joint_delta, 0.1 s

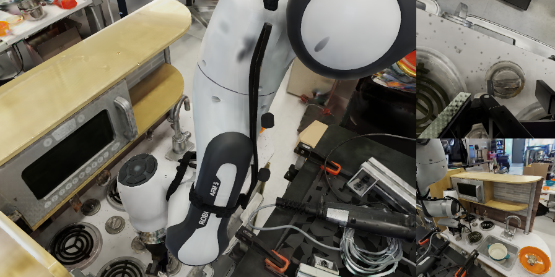R joints 9 63 11 -106 -28 162 17, 493 221 102, -8 1 -100, -42 91 4, 53. Camera 236 403 867, 41 -53 -74, -79 -61 0

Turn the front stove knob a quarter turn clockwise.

R518519483522495494508499
